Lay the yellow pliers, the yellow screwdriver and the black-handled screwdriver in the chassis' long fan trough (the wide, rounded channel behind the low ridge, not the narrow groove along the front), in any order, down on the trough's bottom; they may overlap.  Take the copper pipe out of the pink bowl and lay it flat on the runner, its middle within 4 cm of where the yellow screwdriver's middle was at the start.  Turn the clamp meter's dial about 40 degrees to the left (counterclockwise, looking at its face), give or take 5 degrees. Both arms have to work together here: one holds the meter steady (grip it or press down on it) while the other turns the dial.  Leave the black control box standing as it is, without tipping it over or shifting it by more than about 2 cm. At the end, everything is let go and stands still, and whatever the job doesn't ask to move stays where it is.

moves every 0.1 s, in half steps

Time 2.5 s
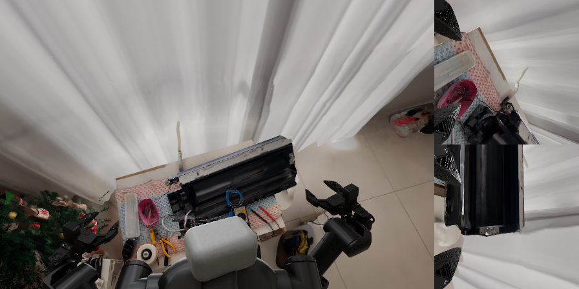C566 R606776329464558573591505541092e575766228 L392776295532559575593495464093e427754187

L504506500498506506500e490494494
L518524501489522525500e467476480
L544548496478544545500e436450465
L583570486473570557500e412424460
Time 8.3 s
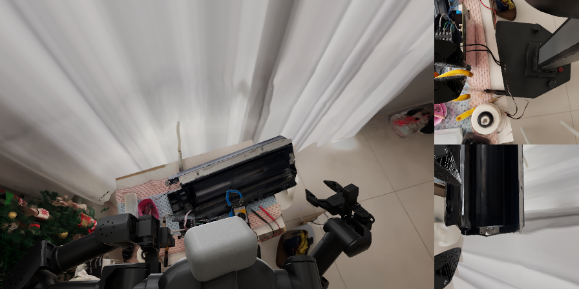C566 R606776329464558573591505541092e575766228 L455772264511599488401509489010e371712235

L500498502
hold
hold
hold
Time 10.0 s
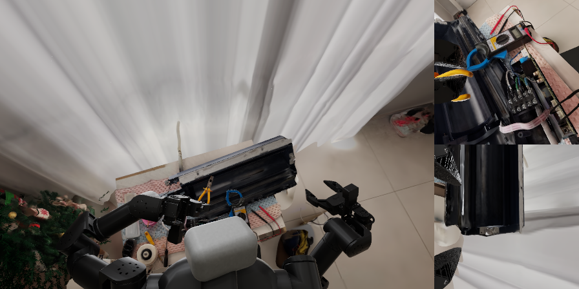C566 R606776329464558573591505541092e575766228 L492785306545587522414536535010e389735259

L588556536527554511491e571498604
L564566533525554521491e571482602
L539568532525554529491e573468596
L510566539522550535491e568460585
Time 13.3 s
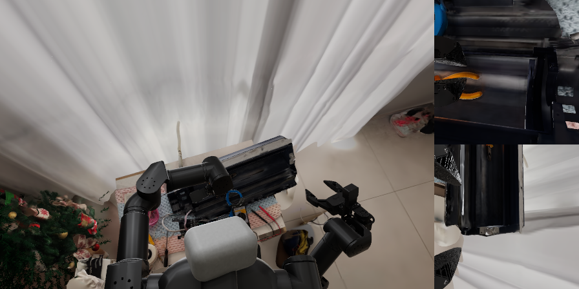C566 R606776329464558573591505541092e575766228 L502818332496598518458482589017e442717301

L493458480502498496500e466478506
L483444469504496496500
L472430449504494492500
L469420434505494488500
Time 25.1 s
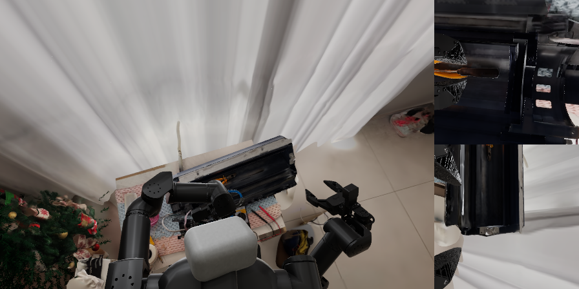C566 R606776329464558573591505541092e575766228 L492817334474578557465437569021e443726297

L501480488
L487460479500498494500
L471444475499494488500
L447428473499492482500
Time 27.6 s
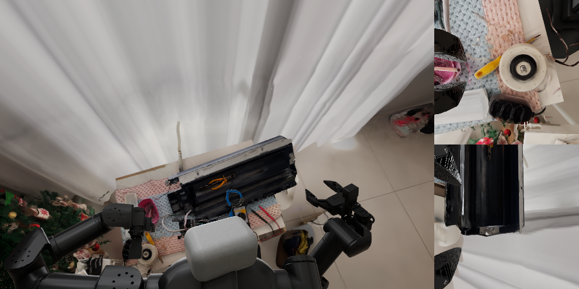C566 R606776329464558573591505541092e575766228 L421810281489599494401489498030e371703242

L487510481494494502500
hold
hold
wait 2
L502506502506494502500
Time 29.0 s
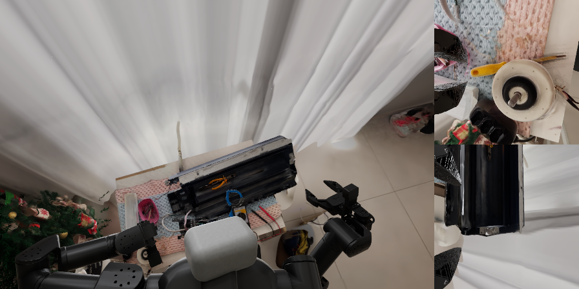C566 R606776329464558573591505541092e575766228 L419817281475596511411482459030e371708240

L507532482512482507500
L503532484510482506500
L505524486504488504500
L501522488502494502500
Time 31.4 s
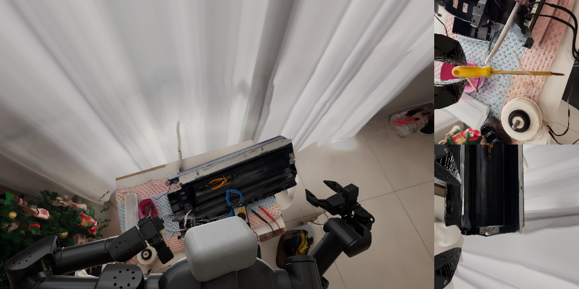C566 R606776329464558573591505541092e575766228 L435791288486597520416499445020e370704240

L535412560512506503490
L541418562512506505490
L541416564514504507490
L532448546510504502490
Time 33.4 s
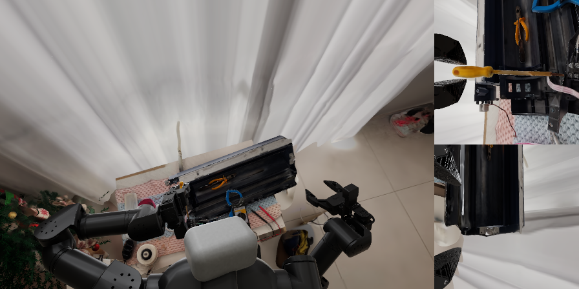C566 R606776329464558573591505541092e575766228 L467772328505580560402516487020e381713265

L657496598542564500490e559536571
L668504580540570506490e569536573
L673520556535572514490e579536572
L668534536533572518490e587534568
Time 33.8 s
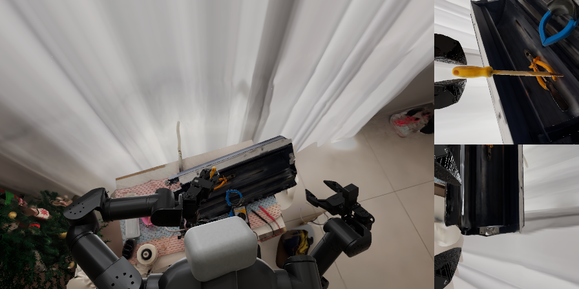C566 R606776329464558573591505541092e575766228 L498772342532563571407509535020e393719278

L659550520529572523490e591530562
L638572507522566533490e597528557
L616582500516560537490e602524549
L592586498512554539490e600520541
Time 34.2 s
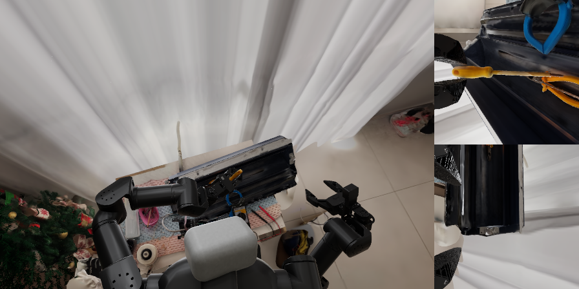C566 R606776329464558573591505541092e575766228 L527785344553561559437481575020e412724290

L566586503510544543490e597516533
L544582504506534542490e593512524
L530570505504526538490e583508518
L514558509502520534490e572506511
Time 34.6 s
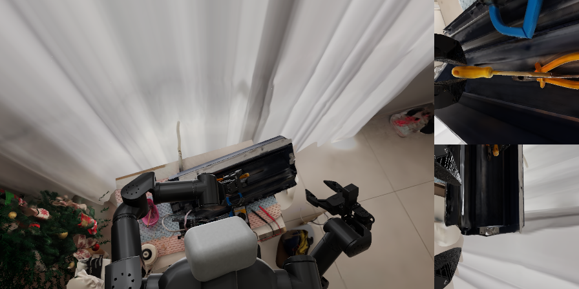C566 R606776329464558573591505541092e575766228 L537803346546574549470461587020e432727295

L506544506501514528490e558504507
L502528506501508520490e544502504
L502516502499504512490e526500501
L502508500e512500501
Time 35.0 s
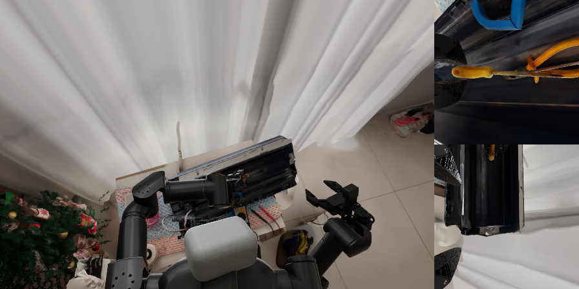C566 R606776329464558573591505541092e575766228 L537808347539580546480458589020e440727296

hold
hold
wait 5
L504512504506498502490
L508522508510496504490
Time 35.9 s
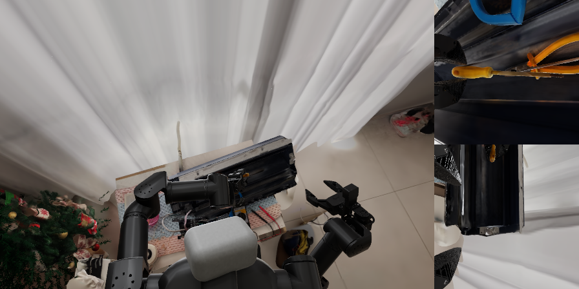C566 R606776329464558573591505541092e575766228 L537809349537578550480455587020e442728296

L512530503510496504490
L512530503510496504490
L510524500508496504490
L510522500506498504490
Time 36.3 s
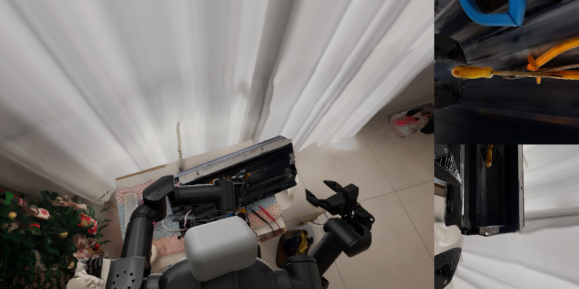C566 R606776329464558573591505541092e575766228 L540813350533576556479448583020e447732294

L510522504504498502490
L506518504
L504514502
L502508500500500500514
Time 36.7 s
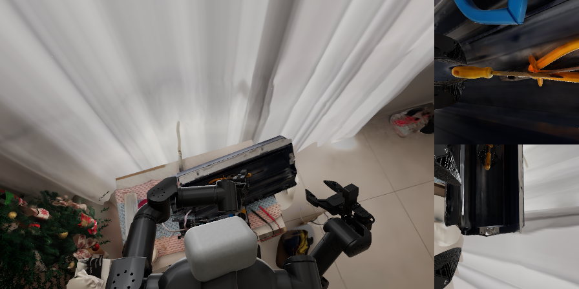C566 R606776329464558573591505541092e575766228 L541816351532575557479447582021e450733293

L502506496500500500507
L500504496500500500505
hold
hold
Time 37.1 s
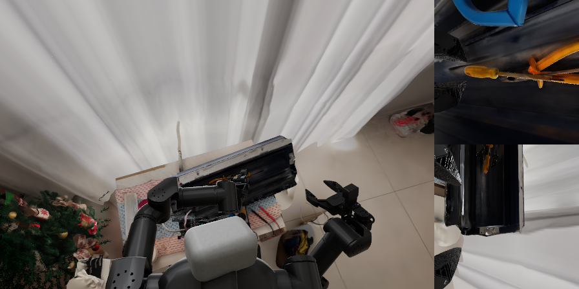C566 R606776329464558573591505541092e575766228 L541816351532575557479447582027e450733293

hold
L496492494
L493482488
L477462481496498496500
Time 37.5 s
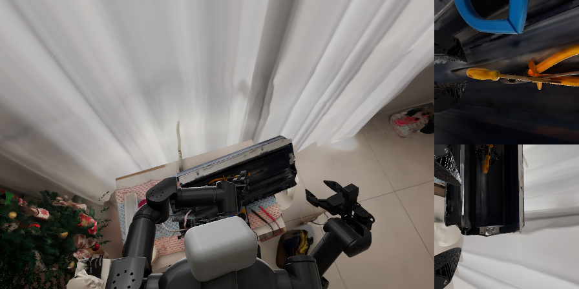C566 R606776329464558573591505541092e575766228 L540814348533576557479448582027e447733293

L463446476492496492500
L443428473491494488500e414500496
L431416469489492485500e404498489
L426414464487490487500
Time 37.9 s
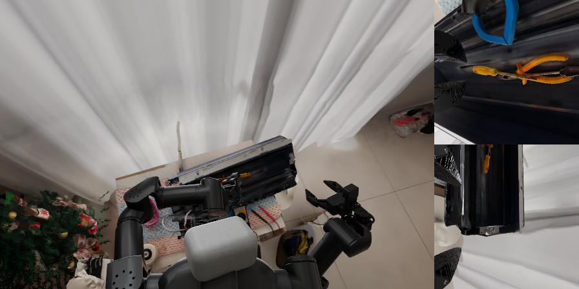C566 R606776329464558573591505541092e575766228 L528801341536578552471456585027e432732292

L425412468487490487500
L425412468486490489495
L421414470486488491495
L425414470486486491493e432458495
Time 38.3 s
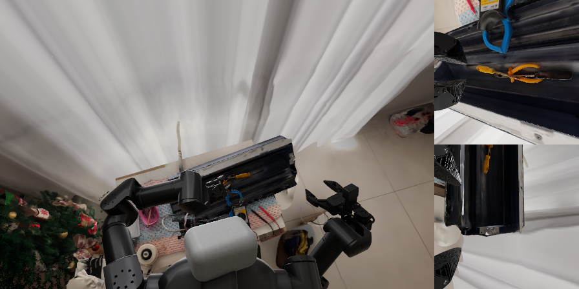C566 R606776329464558573591505541092e575766228 L513784331538581544463469588023e417730289

L423414472486484495495e430436501
L431426483492488500500
L447440487494490500500
L455450484492490502500e460438500
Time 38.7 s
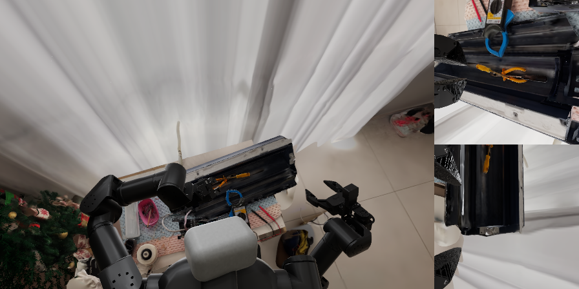C566 R606776329464558573591505541092e575766228 L501771325535585540455478586019e407719289

L457450484492490502500e462430502
L468470494498494504500
L486490503
hold
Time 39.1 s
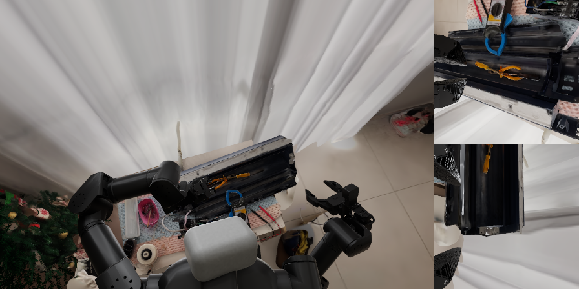C566 R606776329464558573591505541092e575766228 L496766324533586540452479585019e403712289

hold
hold
L484514497494494502500e492502494
L442550491480478505500e473506479
L385594480461456510500e450512458
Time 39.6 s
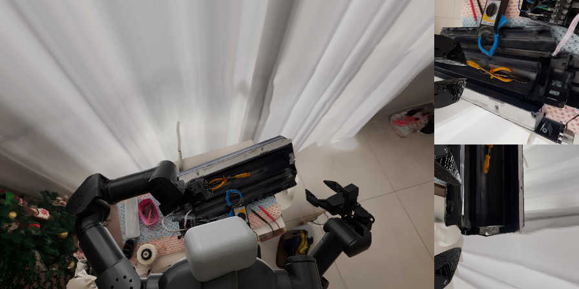C566 R606776329464558573591505541092e575766228 L489772323527590534444486581019e399712286

L334628458445436517500e435512439
L297640432437422523500e428510424
L278634405433414529500e428504414
L279616383434414531500e434498413
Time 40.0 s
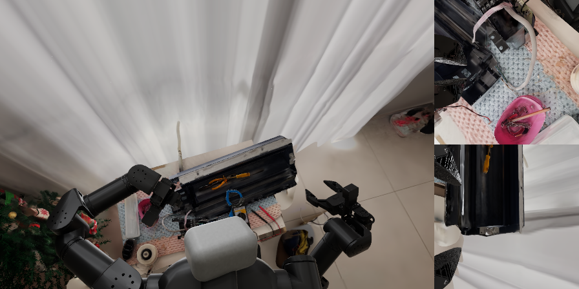C566 R606776329464558573591505541092e575766228 L449798307502600498409503541019e386713272

L302590376443424529500e444492417
L343560388455438526500e457490432
L403532425473462517500e476492457
L461512468490486508500e491498482
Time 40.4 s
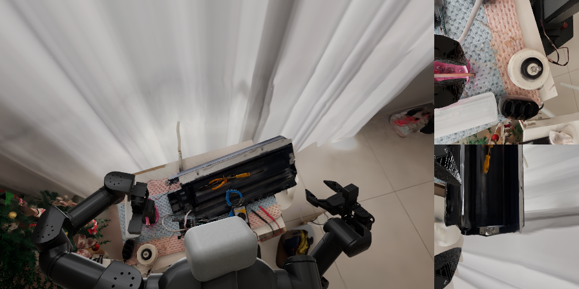C566 R606776329464558573591505541092e575766228 L423808289493595470400495505019e378712260

L490502492
hold
hold
hold
L500508494500498500500
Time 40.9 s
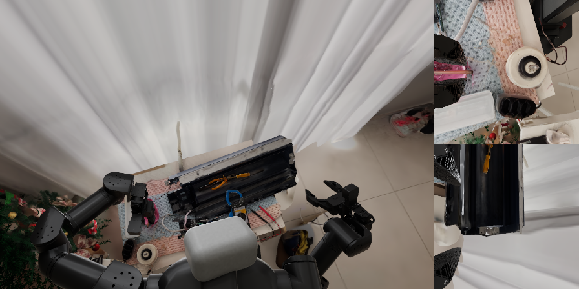C566 R606776329464558573591505541092e575766228 L422809288493595470400494504019e378712259

L499514486500496500500
L499520484
L499522488500498500500
L500518494
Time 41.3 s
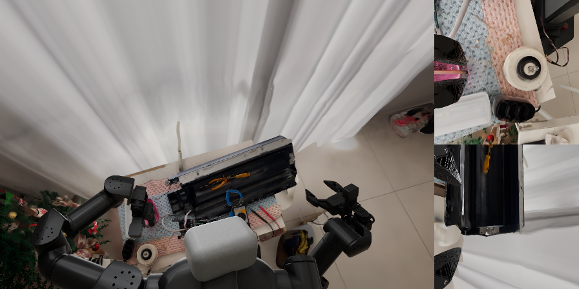C566 R606776329464558573591505541092e575766228 L422812286494595470400494502019e377713258

L500514496
L500508500500500500481
L502504498500500500481
L502502500500500500488
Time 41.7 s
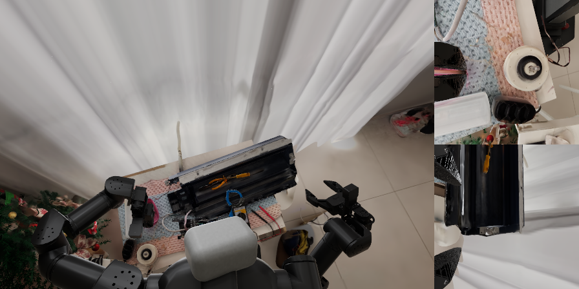C566 R606776329464558573591505541092e575766228 L422813286494595470400494502005e377713258

hold
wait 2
L502492496504500502496
L502484492506498502496
L504474504518492505496
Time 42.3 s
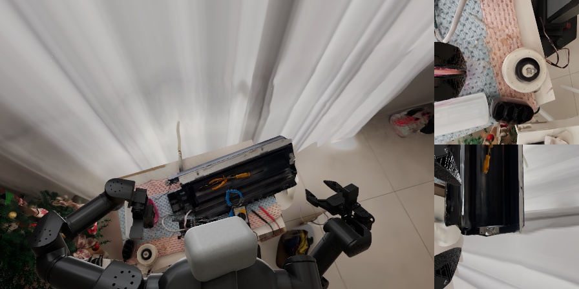C566 R606776329464558573591505541092e575766228 L422812286493596474400492500005e376712255

L505466522532486510496
L509466524536486510496
L509472520534486510496
L509478514534486510496
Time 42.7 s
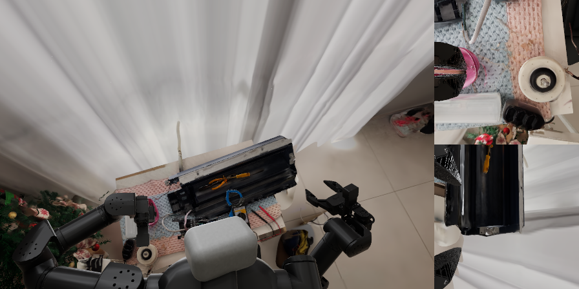C566 R606776329464558573591505541092e575766228 L423806292487599498402486486005e372707247

L510480508534488510496
L508486494534488508496
L509490486534488508496
L507496478520492505496
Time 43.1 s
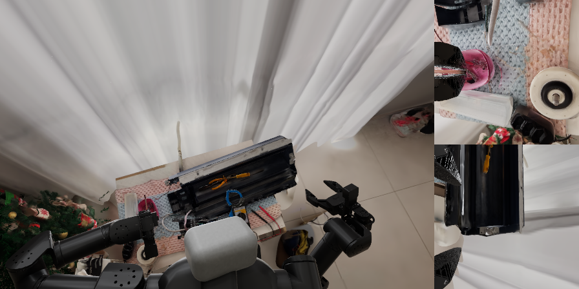C566 R606776329464558573591505541092e575766228 L425803294479596521405485474005e370705240

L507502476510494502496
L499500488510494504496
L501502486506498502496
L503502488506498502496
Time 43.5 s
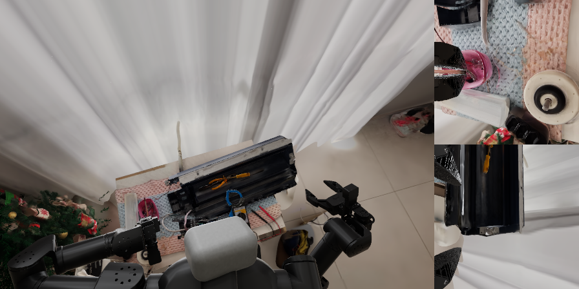C566 R606776329464558573591505541092e575766228 L425803292476593528406485470005e370706238

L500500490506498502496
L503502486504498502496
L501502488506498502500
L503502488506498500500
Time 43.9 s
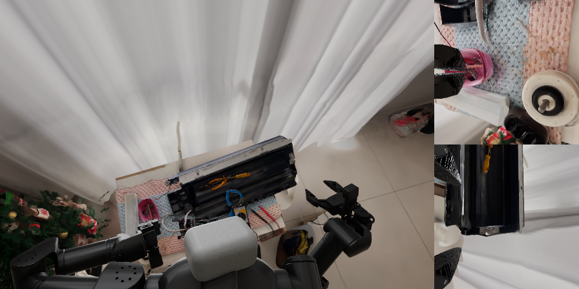C566 R606776329464558573591505541092e575766228 L425803291475591532407485468000e370706238

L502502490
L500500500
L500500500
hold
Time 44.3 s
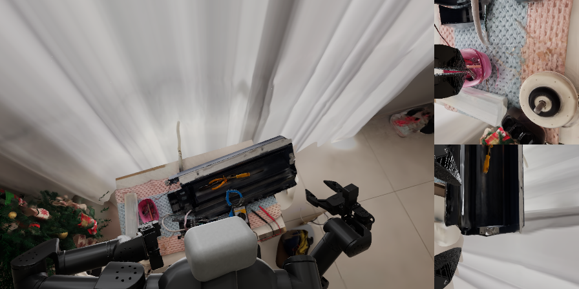C566 R606776329464558573591505541092e575766228 L425804290475591532407486467000e370707237

hold
hold
L498504510494500494514
L495510520487498485507
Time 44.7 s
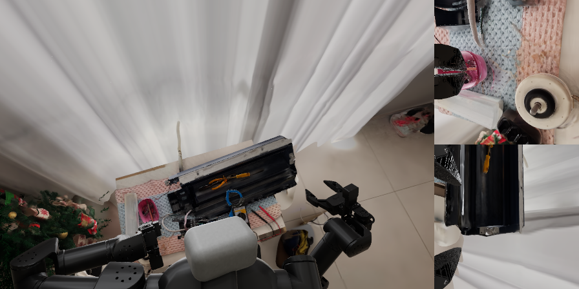C566 R606776329464558573591505541092e575766228 L426805289479594528406488468004e370706237

L485502529492496490500
L484500533494496492500
L491506528488498489500
L486504533490496490500
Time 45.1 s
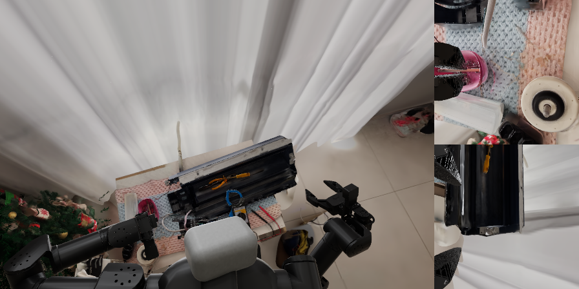C566 R606776329464558573591505541092e575766228 L425807292485597520406493467004e370704238

L488502531494496490500
L491506524494498492505
L493508520494498494505
L495508518496498494500
